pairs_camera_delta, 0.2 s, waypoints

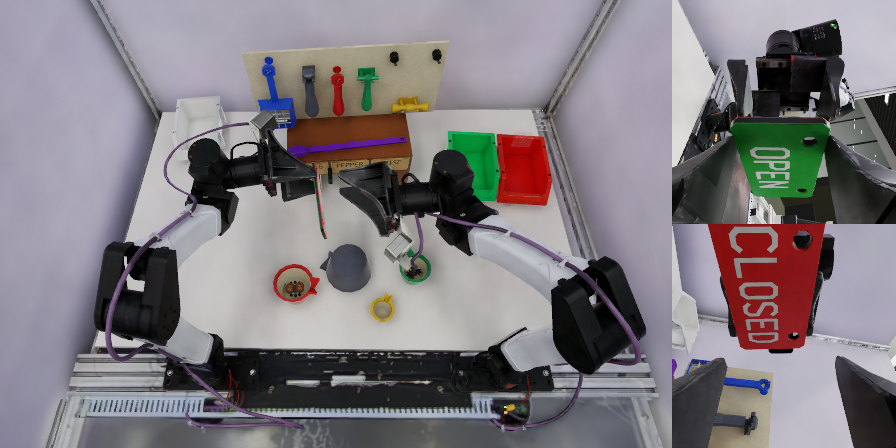R 19 -67 786, -100 10 1, -4 -28 -96, 83. L -45 -84 802, 99 -15 -2, -7 -31 -95, 64. Camera 957, -3 -49 -87

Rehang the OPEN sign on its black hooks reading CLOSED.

R: position x=-4 y=+11 z=+8 rotation rx=-2.4 ry=+0.6 rz=-2.0 grip=+1 | L: position x=-1 y=-6 z=+9 rotation rx=-0.4 ry=-0.2 rz=+0.0 grip=-15
